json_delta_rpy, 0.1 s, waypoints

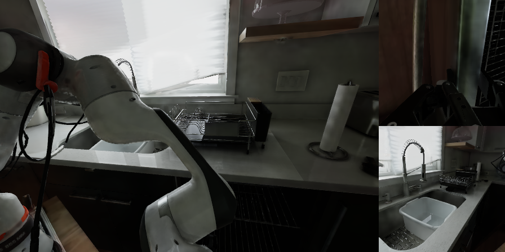R 327 -487 -128, 49 12 -86, 79 36 50, 38. Camera 103 -605 417, 72 57 -40, 60 -80 -5

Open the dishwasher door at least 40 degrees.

{"arm": {"position": {"x": -19.9, "y": -17.3, "z": -24.3}, "rotation": {"roll": -0.4, "pitch": -2.9, "yaw": 1.0}}}
